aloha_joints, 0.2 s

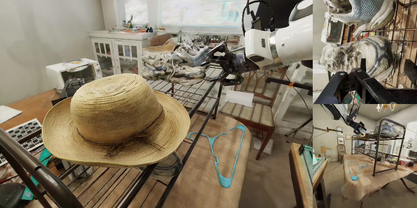R joints 13 -30 -16 -156 -111 158 5, 504 -25 364, 81 -29 -51, -55 -11 -83, 60. Camera 390 515 550, 45 -73 -52, -86 -51 -2
[0.224, -0.530, -0.278, -2.725, -1.933, 2.754, 0.095, 0.71]

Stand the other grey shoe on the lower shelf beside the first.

[0.252, -0.447, -0.315, -2.659, -1.996, 2.759, 0.160, 0.71]
